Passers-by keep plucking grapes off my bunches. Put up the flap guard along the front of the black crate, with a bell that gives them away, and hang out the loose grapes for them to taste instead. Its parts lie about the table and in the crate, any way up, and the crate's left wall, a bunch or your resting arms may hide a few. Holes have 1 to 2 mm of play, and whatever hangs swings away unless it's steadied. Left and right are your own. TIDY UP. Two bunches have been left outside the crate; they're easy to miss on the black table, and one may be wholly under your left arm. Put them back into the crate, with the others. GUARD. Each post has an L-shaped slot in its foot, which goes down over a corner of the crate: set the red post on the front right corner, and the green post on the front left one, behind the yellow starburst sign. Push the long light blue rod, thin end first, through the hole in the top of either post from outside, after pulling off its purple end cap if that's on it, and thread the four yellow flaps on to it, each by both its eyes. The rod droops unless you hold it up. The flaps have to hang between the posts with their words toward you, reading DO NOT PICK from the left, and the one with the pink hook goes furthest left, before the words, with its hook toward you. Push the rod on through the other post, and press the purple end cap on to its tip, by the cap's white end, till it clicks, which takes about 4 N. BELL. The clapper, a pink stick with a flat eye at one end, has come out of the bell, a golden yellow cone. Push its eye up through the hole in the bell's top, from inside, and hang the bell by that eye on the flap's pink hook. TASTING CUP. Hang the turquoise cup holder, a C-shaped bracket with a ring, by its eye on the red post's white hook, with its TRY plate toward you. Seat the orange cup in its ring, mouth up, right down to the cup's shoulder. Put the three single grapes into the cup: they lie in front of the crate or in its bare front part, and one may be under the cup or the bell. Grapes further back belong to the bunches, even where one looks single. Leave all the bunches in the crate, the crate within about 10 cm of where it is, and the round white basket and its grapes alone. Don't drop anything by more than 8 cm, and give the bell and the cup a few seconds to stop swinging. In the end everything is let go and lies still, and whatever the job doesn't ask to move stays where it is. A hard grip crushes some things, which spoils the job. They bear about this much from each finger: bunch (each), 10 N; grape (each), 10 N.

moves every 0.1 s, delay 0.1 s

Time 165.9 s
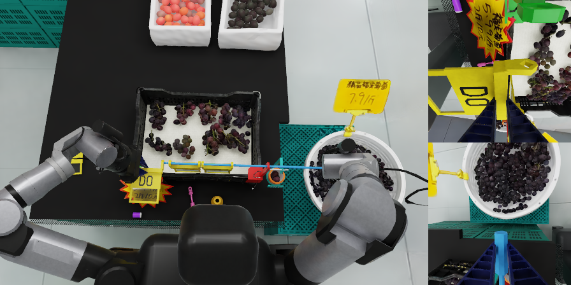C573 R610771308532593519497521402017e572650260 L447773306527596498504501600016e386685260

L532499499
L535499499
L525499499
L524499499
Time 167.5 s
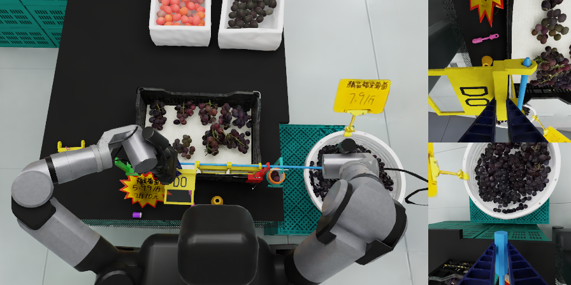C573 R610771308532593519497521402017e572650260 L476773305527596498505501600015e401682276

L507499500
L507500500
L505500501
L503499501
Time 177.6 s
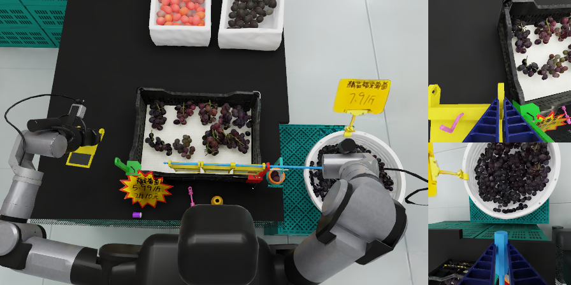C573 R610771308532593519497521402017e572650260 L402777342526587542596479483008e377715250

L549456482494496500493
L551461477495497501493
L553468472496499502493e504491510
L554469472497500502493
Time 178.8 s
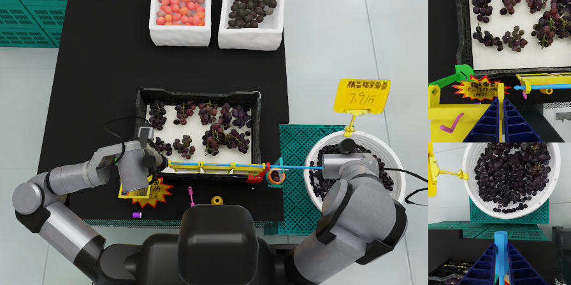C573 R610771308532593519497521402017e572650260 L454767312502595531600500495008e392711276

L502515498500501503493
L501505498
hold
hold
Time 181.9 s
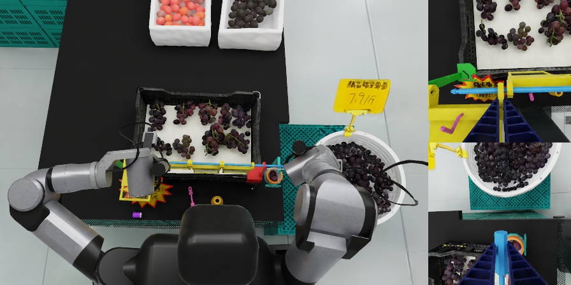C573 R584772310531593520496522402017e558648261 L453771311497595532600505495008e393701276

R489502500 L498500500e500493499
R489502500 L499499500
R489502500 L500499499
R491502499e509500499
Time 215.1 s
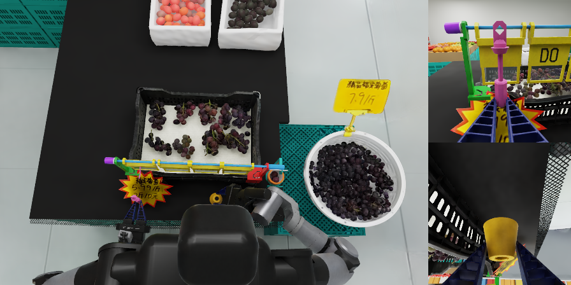C573 R506820287443580518477505403042e599760233 L436797284510492599599499489015e389749209

R480447486509487522490 L514508500
R476442495504483517490 L515508500
R473442500498481513490 L515508500
R467441506494480509490 L515509500
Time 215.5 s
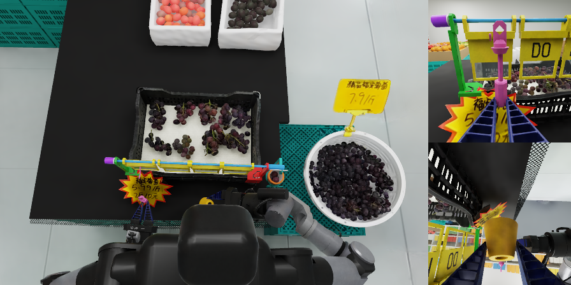C573 R497798281420559508496508400042e605753234 L442801284510492599599499489015e393754209

R465445507490481505490 L515509500
R459446509489485499490 L509505500
R457451510490489494490e452491574 L503501500
R449459507496492489490e443480573
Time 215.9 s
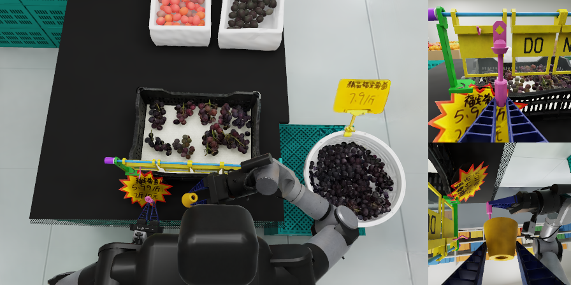C573 R481775283419555480519492402042e594751262 L446803284510492599599499489015e397757208

R444467506501495484490
R440487501509494480490
R438504499515494477490
R449515495514494479490
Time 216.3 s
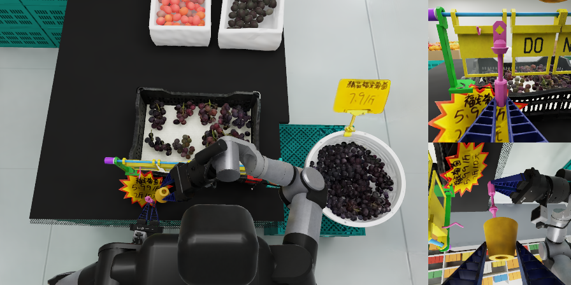C573 R458766285437574477523491403041e568739288 L446803284511492599599499489015e397757208

R460517495512495484490
R480513499507498491490
R494504499502499497490
R501501501
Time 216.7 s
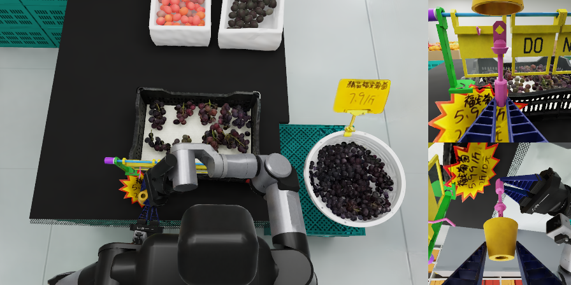C573 R445771284453587485528499404041e545729294 L446803284511492599599499489015e397757208

R500501500
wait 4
R500513499
R500524498
R502520498
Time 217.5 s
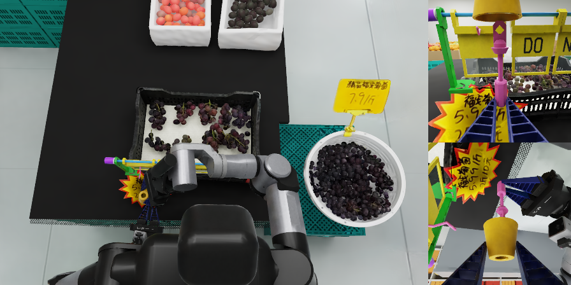C573 R445774284453587486528499404041e545730293 L446803284511492599599499489015e397757208

R501516498
R500517500e505502500
R501518499e505501500
R502511502
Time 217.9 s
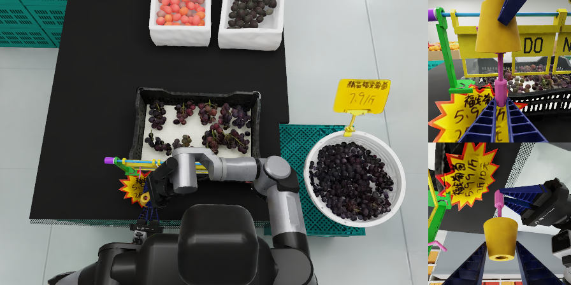C573 R445782283453587485528498404041e546733293 L446803284511492599599499489015e397757208

R501508501
R500509501
R500509500
R500506500e503496502
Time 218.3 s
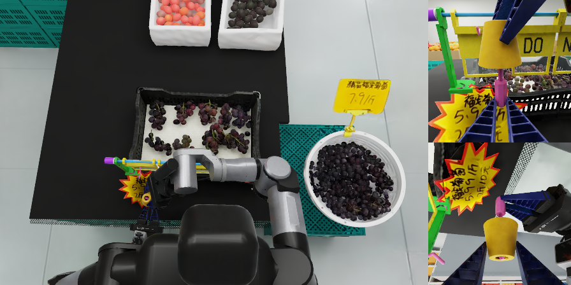C573 R445785284453587485528499404041e547733292 L446803284511492599599499489015e397757208

R500505500e503494502
R501505501
R501506501
R500507501
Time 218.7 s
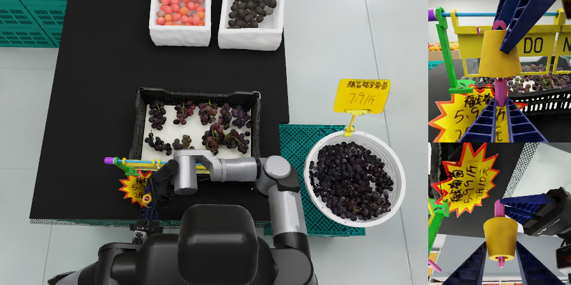C573 R445787283453587485528499404041e547732293 L446803284511492599599499489015e397757208

R500506501
R500503500
Re502497501
Re502496502
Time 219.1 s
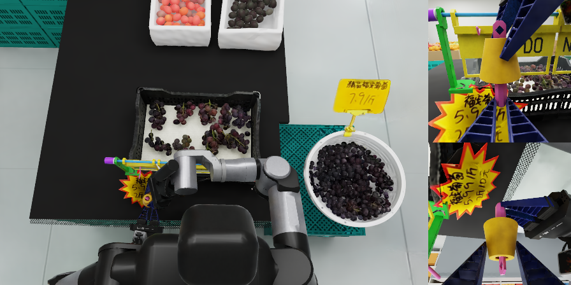C573 R445788284453587485528498404041e547733293 L446803284511492599599499489015e397757208

hold
hold
hold
R500500500501500500516
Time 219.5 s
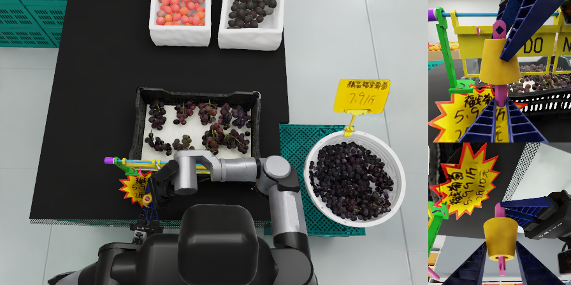C573 R445788284453587485528498404041e547732293 L446803284511492599599499489015e397757208

R500500500501500500516
R500500499500500501513
hold
hold
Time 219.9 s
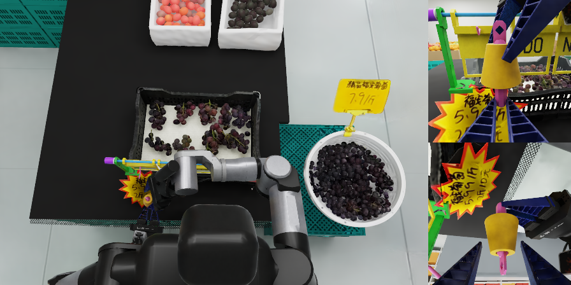C573 R445788284453587486527499404056e548732293 L446803284511492599599499489015e397757208

hold
hold
R508485502
R516470505
R523459506498501503500
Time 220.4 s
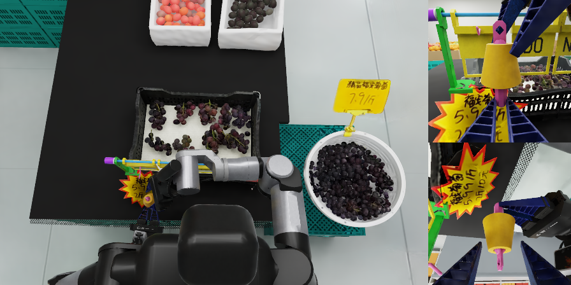C573 R449783284453587485527498404056e553731293 L446803284511492599599499489015e396756208

R528458503494502507500
R540459501490504511500 L492502504488501502490
R549460498487504514500 L485503509476502505490
R556467499490504513500 L480494507473498502490
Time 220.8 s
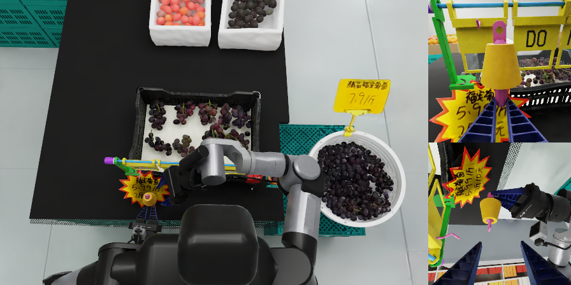C573 R462768284443579477525491404056e569729292 L444805285512505599599501488015e392752209

R560474501494503511500e565513465 L480488505474493498490
R562482501499502508500e561509459 L489482507485494497490
R564488502502502507500 L499476512496498498490
R565494500505502503500 L500487507
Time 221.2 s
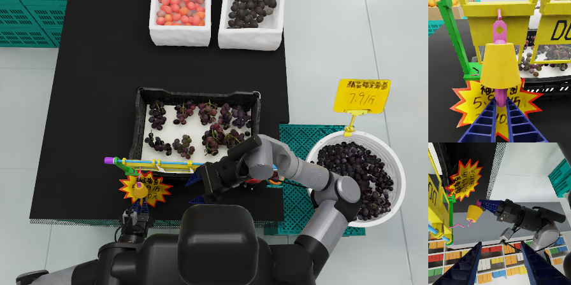C573 R487759284431568475524488404056e595731278 L438800288505533594600499495015e382737211

R566499500506502500500 L500495503
R566505500508499493500
R566511501508498486500
R560514502509497482500
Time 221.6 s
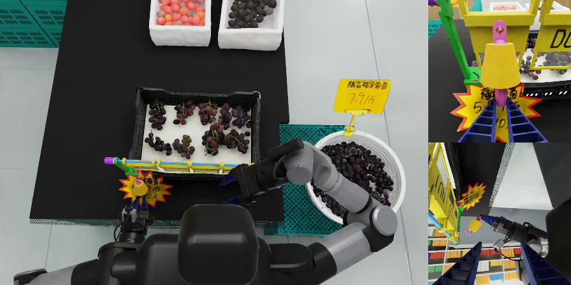C573 R517760284437576482525497403056e613723259 L438798290505533594600498495015e381736212

R556517504508496479500
R532510502505497487500
R509501501502500497500
R500499500
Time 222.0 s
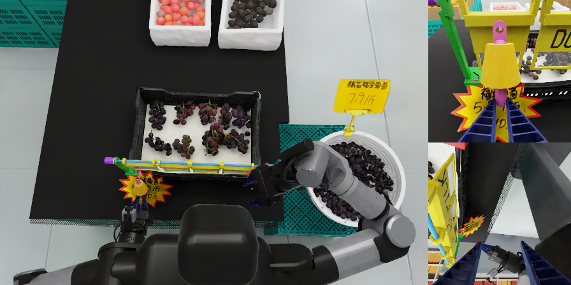C573 R532764285453587486528499404056e617715255 L438798290505533594600498495015e381736212

hold
hold
hold
L501501502500496502490
L502502504500493503490
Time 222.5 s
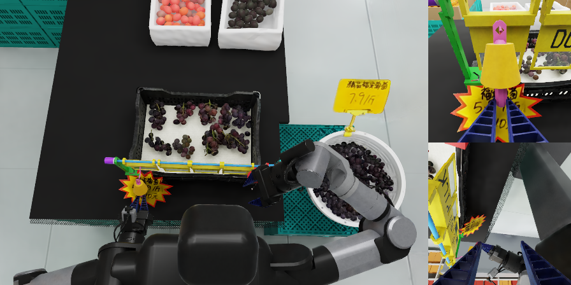C573 R532764285453587486527500404056e617715254 L438798290504533594600500496015e381736212

L502502506500495501490
L500503507
L500504507
L501505507
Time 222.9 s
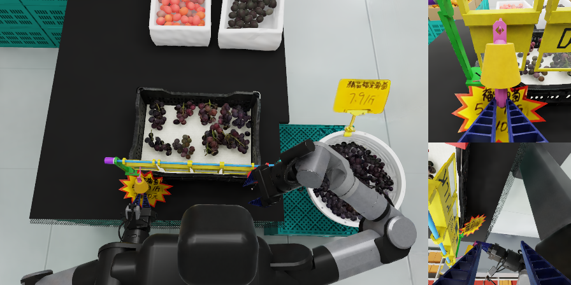C573 R532764285453587486527500404056e617715254 L438799292499533594600502501015e384742211

L500505511507500500490
L500505514513500500490
L500506508508500500490
L500505507507500500490
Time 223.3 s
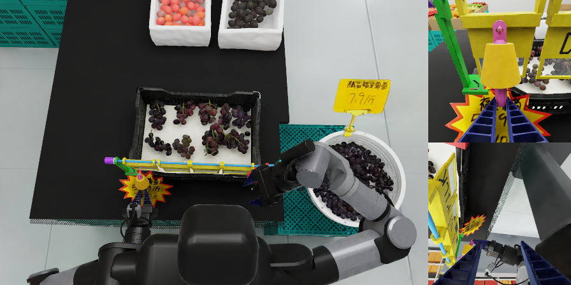C573 R532764285453587486527500404056e617715254 L438801297499523597600501501015e387747212

L500503509510500500490
L499505509510499501490
L499503505505499500490
L500503504504500500490
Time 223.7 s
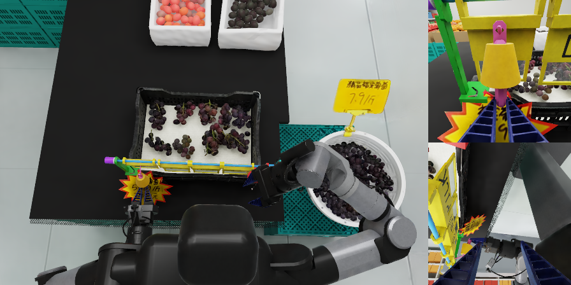C573 R532764285453587486527500404056e617715254 L439802300499511599600500501015e390752212

L500502505506500500490
L500503505506499500490
L500502505506499500490
L500502505506500500490
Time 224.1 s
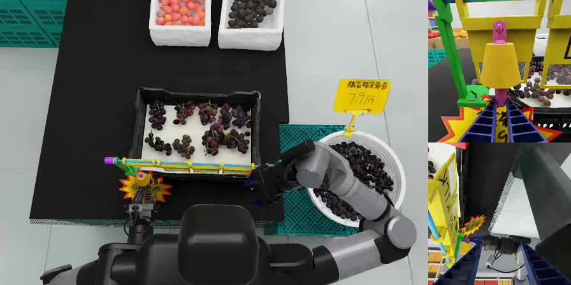C573 R532764285453587486527500404056e617715254 L439802302499504600600500501015e393755214

L500502504504500500490
L500502502
hold
hold
